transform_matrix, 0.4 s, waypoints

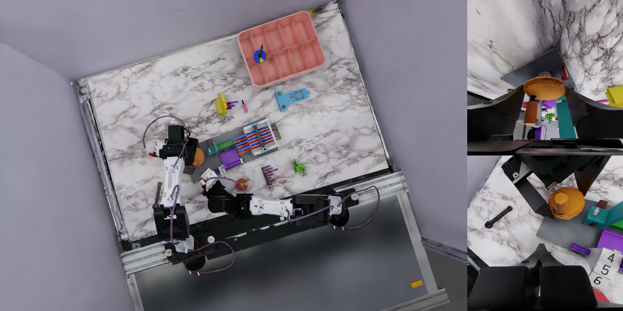R 227 177 67, 70 53 -49, 50 -84 -20, 0. L 342 187 46, 0 -1 -100, 90 -43 1, 82. Camera 228 49 1462, 5 -1 -100, -29 -96 0
right matrix: 0.518 0.497 0.696 0.227 0.103 -0.845 0.525 0.177 0.849 -0.200 -0.489 0.067; gripper: 0.000
left matrix: 0.434 0.901 0.005 0.342 0.901 -0.434 -0.013 0.187 -0.010 0.010 -1.000 0.046; gripper: 0.082

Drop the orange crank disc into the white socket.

right matrix: 0.518 0.497 0.697 0.228 0.102 -0.844 0.526 0.178 0.849 -0.201 -0.488 0.068
left matrix: 0.441 0.897 -0.005 0.341 0.897 -0.441 -0.001 0.187 -0.004 -0.004 -1.000 0.040; gripper: 0.041
